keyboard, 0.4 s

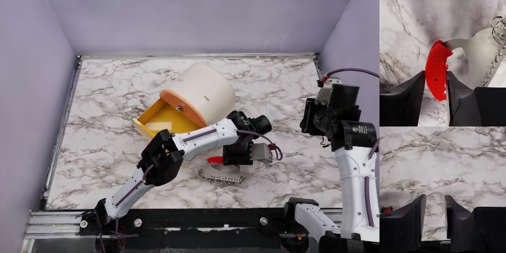R 363 716 417, 4 72 69, 100 0 -6, 26. L 137 905 376, 13 99 -3, -11 -2 -99, 30. Camera 965, 0 87 49, 100 0 0

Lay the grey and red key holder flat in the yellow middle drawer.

L> d1 x30
